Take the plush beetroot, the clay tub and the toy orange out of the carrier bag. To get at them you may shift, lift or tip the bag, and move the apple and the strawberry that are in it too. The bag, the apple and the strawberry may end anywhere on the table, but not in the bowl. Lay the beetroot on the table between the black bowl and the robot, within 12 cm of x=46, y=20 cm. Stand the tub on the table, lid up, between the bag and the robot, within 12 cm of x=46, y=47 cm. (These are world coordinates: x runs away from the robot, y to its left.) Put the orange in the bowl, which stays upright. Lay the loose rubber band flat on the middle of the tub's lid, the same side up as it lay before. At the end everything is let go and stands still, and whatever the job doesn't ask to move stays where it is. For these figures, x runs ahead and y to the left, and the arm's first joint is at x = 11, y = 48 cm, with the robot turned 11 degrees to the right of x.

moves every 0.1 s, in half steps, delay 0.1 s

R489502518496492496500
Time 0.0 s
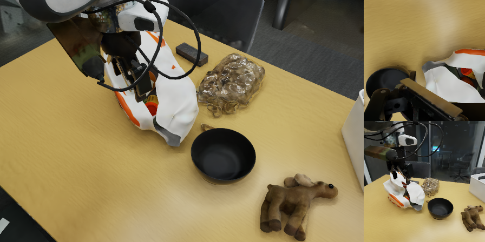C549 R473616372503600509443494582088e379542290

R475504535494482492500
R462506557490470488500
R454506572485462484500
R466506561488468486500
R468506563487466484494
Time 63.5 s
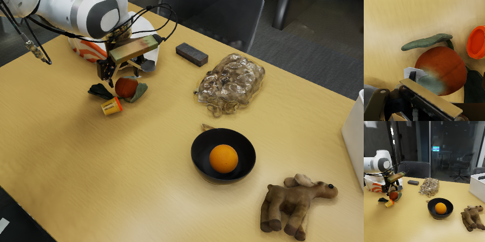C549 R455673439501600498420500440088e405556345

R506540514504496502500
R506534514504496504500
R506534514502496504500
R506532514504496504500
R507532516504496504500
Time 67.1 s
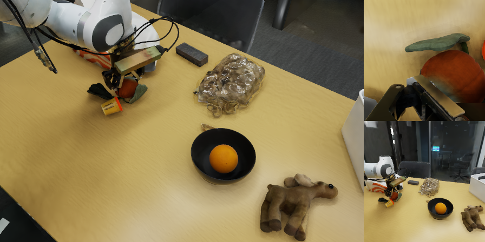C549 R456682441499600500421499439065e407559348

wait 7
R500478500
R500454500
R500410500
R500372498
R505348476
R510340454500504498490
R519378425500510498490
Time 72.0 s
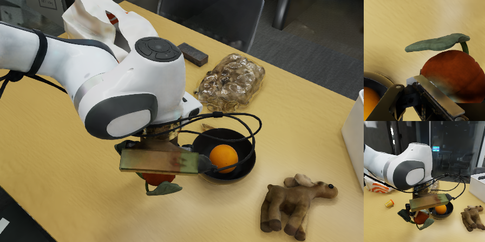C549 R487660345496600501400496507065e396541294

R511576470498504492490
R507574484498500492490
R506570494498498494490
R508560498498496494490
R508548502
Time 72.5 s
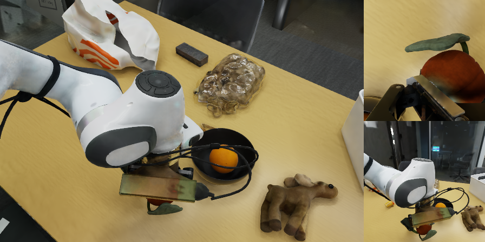C549 R488671339498600500401498511065e399541297

R506538504
R504532506
R504528506
R502526506
R502524506
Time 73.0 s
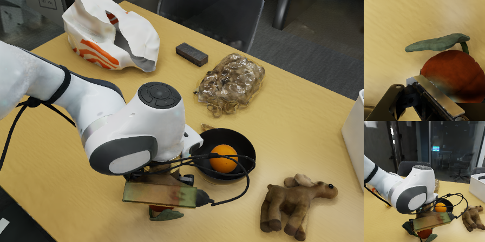C549 R489678339498600499401498510065e403542301

R502524506
R500522508
R500518508
R500512506
R502508506504498496524
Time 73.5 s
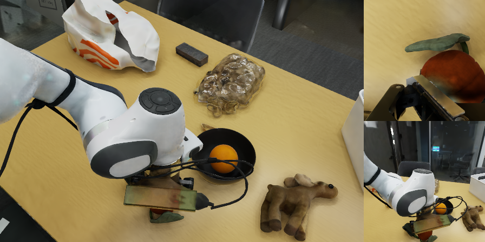C549 R489680339498600499401498510065e404542303

R502504506504498496524
R502504506504498496524
R500504506504498496517
R498504506502498498508
R496504504
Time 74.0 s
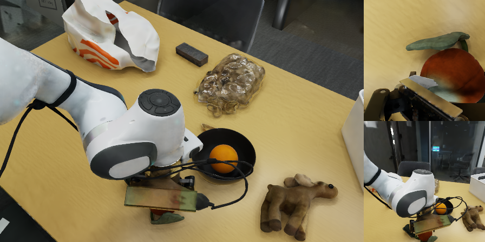C549 R489681339499600500400499510088e405542304

hold
hold
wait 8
R500476500
R500452500
R498410508
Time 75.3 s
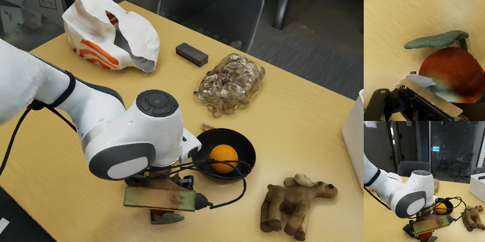C549 R489680340499600500400499509088e403542302

R494374514
R485370537492512502500
R478382555484524507500
R470420571478530509500
R473456579472534511500
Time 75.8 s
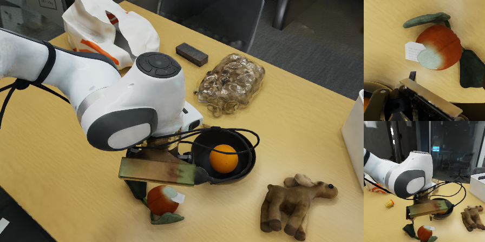C549 R486661348495600500401495515088e398541297

R480482571472532511500
R484498573470534513495
R487506576470536513495
R489506578472536513500
R487506586472536513500
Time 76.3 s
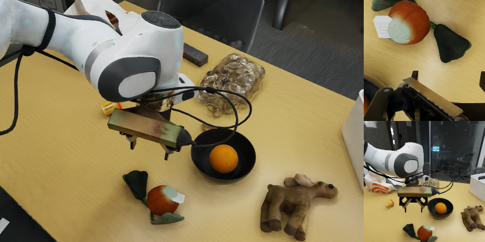C549 R480659362488599490405491531083e401542305

R485504589472536513500
R487502586472534513500
R485502589472536513500
R485502591470536513500
R487504588472536513500
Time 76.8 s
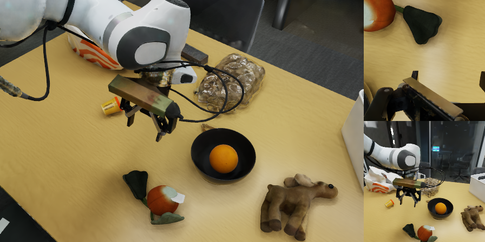C549 R475660380475595482415488551083e408546321

R485504591470536513495
R485504591470536513495
R485504589470534513500
R485502591470534513500
R485502593470536513500
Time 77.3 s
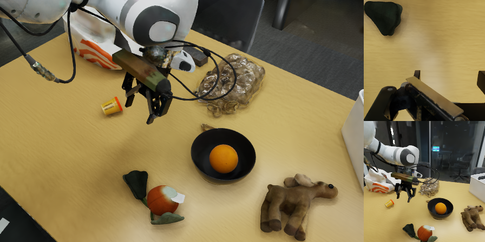C549 R470661394464590477426487566078e414553335

R487502590472534513500
R485504593470534513500
R485504593470534513500
R487504586470532511500
R491504578472530509495
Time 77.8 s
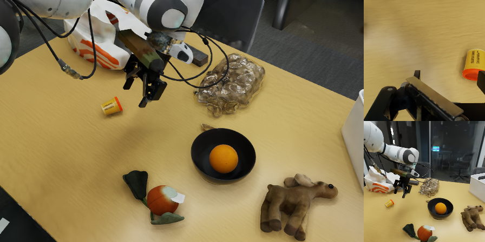C549 R465661411451583474440490579078e420565348

R494502564476526509495
R498500552478524507500
R499498542480522507500
R503496528484518505500
R505496522484516505500
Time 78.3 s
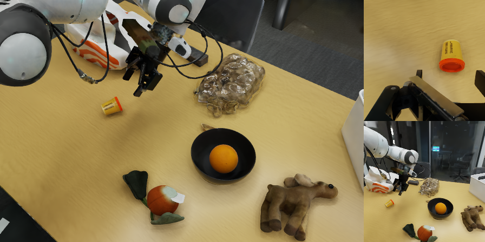C549 R462663424444578473451494587073e425576357

R503494516486514504500
R501494516486514504500
R501494516486514504500
R500496514486514504500
R500496514486514504500
